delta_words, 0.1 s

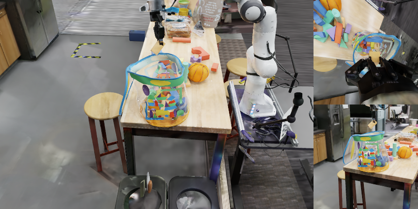R 21 629 1318, 12 93 -36, 23 -38 -90, 28. Camera 988, 0 61 79, 100 0 0

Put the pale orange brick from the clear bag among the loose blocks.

R right 21 up 1 away 36 tipleft 4 close 27
